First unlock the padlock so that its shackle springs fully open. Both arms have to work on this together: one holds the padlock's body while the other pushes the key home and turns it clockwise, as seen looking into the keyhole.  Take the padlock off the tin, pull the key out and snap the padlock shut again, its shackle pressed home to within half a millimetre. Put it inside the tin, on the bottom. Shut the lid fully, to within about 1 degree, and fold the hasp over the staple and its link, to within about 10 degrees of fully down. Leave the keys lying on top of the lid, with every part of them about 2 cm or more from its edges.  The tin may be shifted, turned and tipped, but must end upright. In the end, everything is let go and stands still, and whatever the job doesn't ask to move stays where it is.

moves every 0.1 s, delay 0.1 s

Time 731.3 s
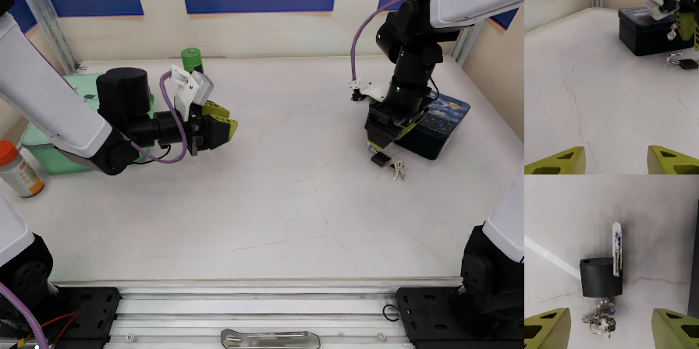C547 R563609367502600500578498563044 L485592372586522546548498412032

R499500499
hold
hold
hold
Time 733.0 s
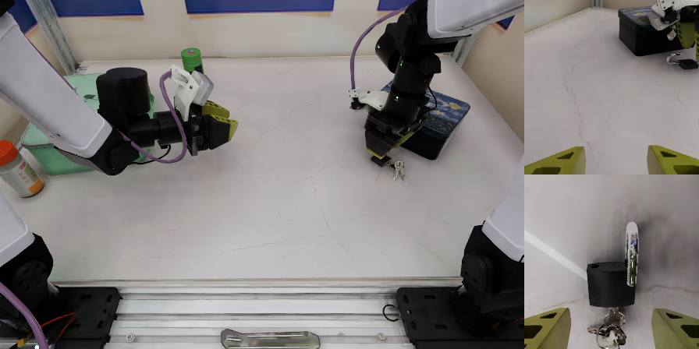C547 R562614366501600498578501563044 L485592372586522546548498412032

R498514503
R497514503
R497513503
R498514502
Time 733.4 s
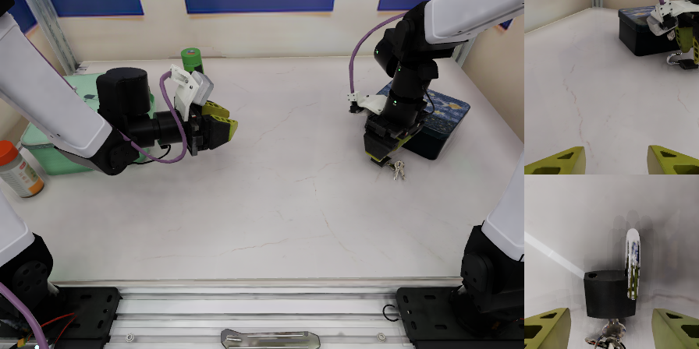C547 R562616366501600498578501563044 L485592372586522546548498412032

R498515503
R498513503
R498514503
R498514502
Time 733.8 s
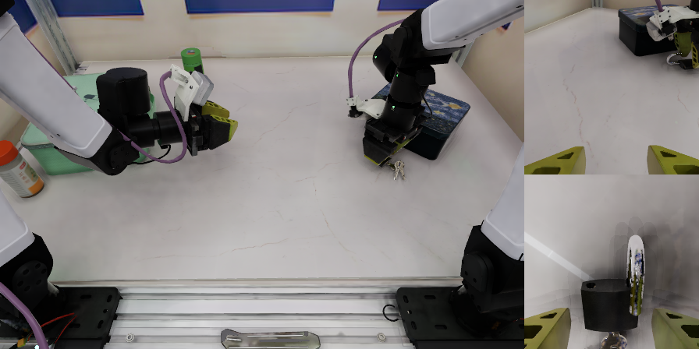C547 R562618366501600498578501563044 L485592372586522546548498412032

R498513502
R498511502
R498508503
R498507502
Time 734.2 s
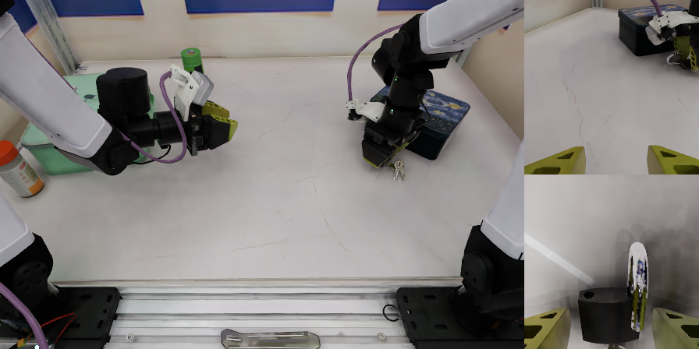C547 R562620366501600498578500563044 L485592372586522546548498412032

R498507501
R498507501
R499506501
R500500500500500500500
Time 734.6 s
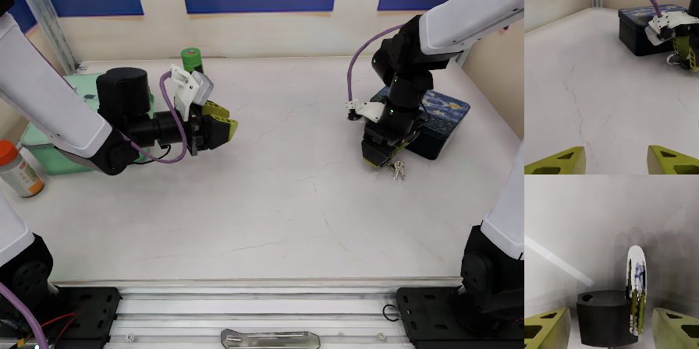C547 R562620366501600498578500563044 L485592372586522546548498412032

hold
R500499500
R499498501
R499497501
R499496501
R500495500
R500494500
R500494500
R499493500
R499492500
R499491500
R500491500
R500491500501500500460
R500491500501500500460
R499491500501500500469
R499491500501500500469
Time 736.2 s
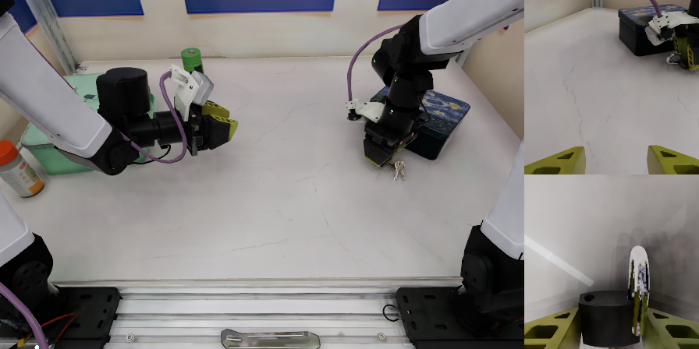C547 R562620366501600498578500563031 L485592372586522546548498412032

R500491500501500500469
R500491501
R500492502
R499493503
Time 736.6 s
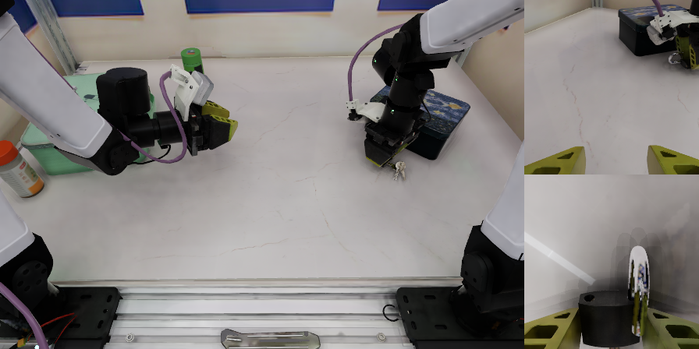C547 R562619365501600498578501563031 L485592372586522546548498412032

R500496503
R500499503
hold
hold
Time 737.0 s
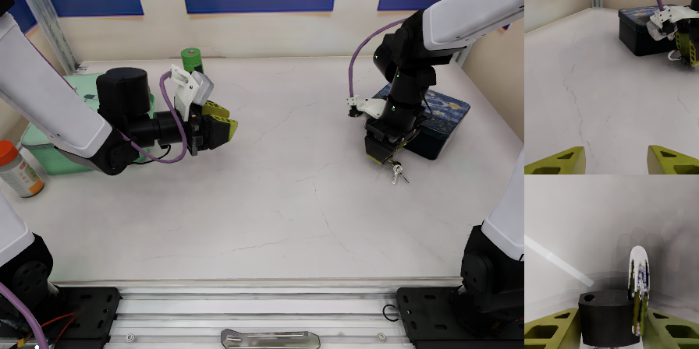C547 R562618366501600499578500563031 L485592372586522546548498412032

hold
hold
R500493500497500498490
R499485499495500496490
R498480497492500493490
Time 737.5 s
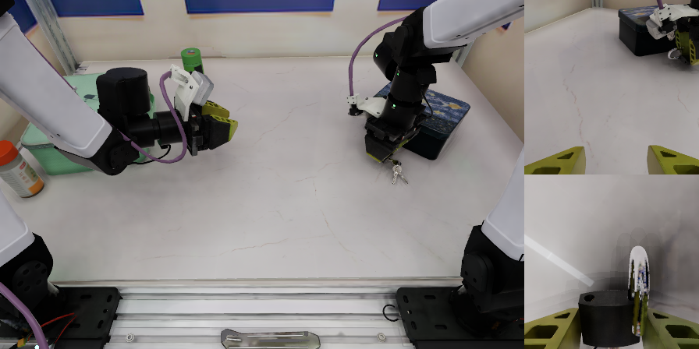C547 R562614368501600499578500563031 L485592372586522546548498412032

R498483491490500491490
R497488485489509492490
R499493482489519494490
R498497483490529495490
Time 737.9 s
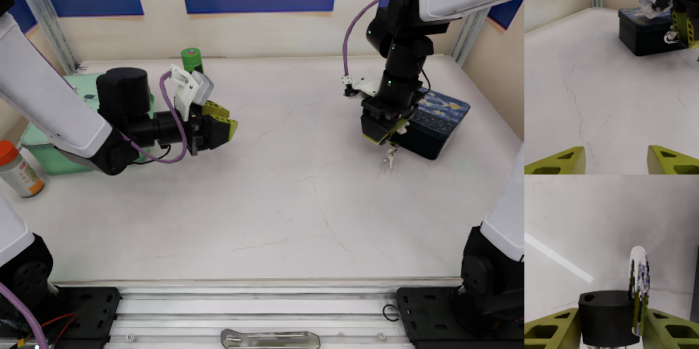C547 R559606368503600495583500556031 L485592372586522546548498412032

R495498487491534496490
R489499490492537496490
R486501492492539497490
R482503493492540498490 L501500500
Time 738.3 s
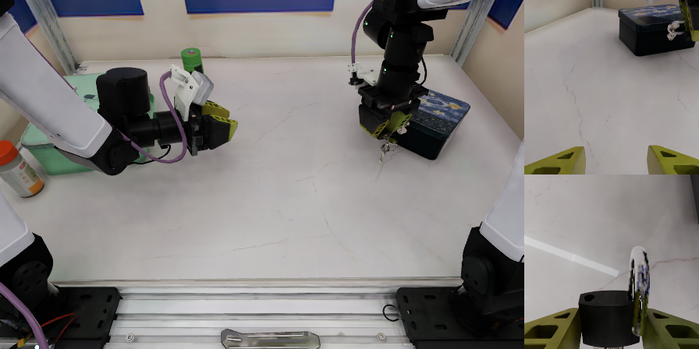C547 R556602368503600493597499526031 L485592372586522546548498412032

R479505493492541499490 L503500500
R475505495492542499490 L506501499
R473505496492542499490 L511502499501500499500
R470506498492542499490 L516503499502500497500
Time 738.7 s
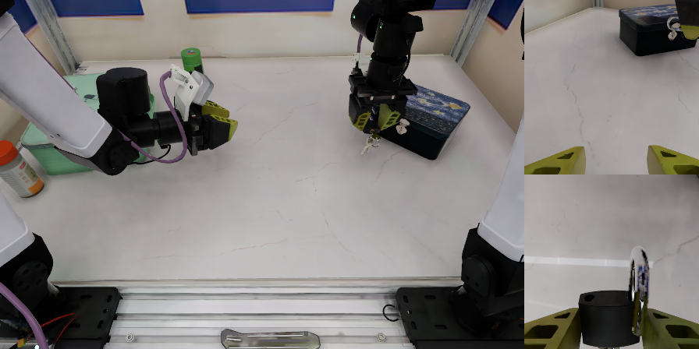C547 R549599368498600491599501489031 L486592372586522547548498413032

R469506498492542499490 L521504498502500496500
R467507499492542499490 L524504499502499496500
R466508500492542499490 L524500500503498495500
R463509501492542499490 L523498502503498495500
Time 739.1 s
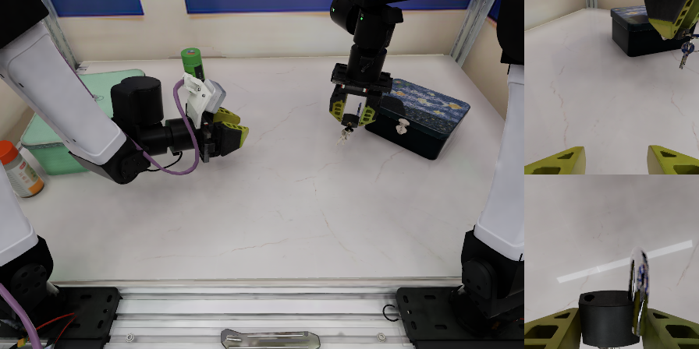C547 R538597371493599492588503453031 L494594369587520545547498412032

R461510502492542499490 L521499502503498494500
R459510503492543499490 L518499502502498495500
R458511504492543499490 L515499502502498496500
R458512504492536498490 L510498502501498497500
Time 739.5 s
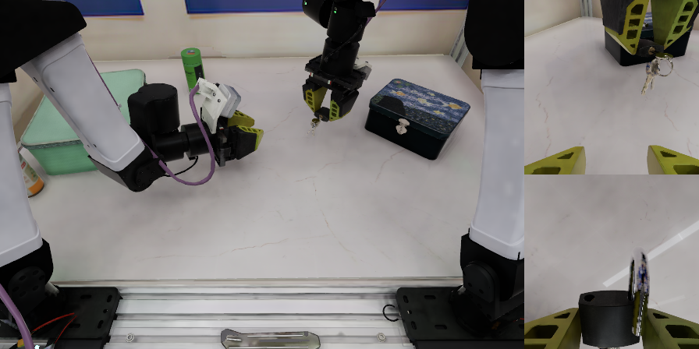C547 R526596374488599494568504427031 L498595369587516546547499412032

R457513505492530498490 L506499502501498497500
R472515500492520497490 L504501502
R487516495492513497490 L503502501
R500517491492508496490 L503501500
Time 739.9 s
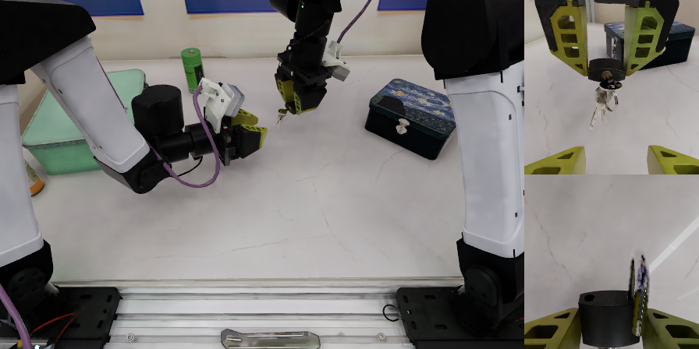C547 R514595377485599496551504414031 L499594369587515547548499412032

R502516493493505496490 L503501500
R502516495494503497490 L504501499
R501516496495502497490 L503502499
R501515496495502497490 L502501500
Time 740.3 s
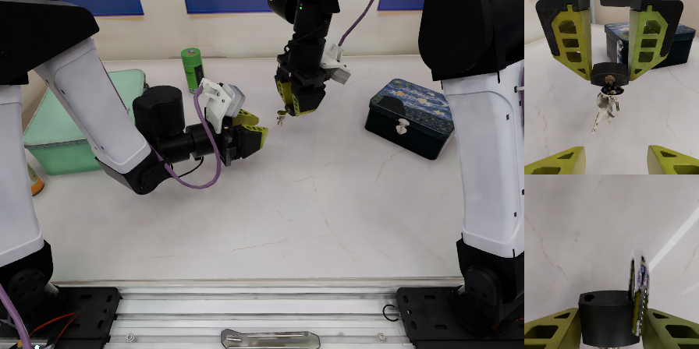C547 R515597376486599493548500412031 L500594369587514547548499412032

R501510497497501498490
R501504497
hold
hold
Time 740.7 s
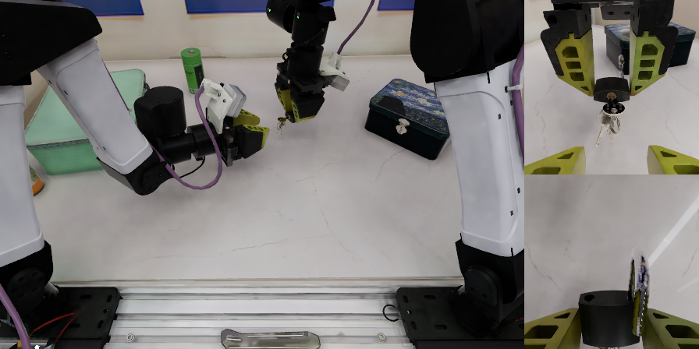C547 R515599376488599491547497412031 L500594369587513548548498412032

hold
L504501503500500501475
L508501506500500501475
L512502508500500501488
L512506507
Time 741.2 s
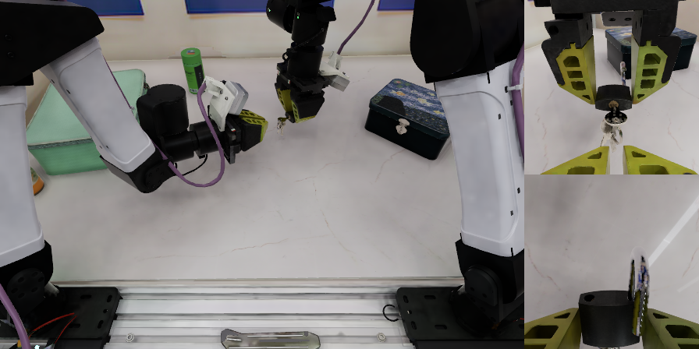C547 R515599376488599490547497412031 L502592371587511548548500412005

L512510507
L511511507498500503500
R497498499500499501490 L510511506498500503500
R494497498500499502490 L508511504497500503500
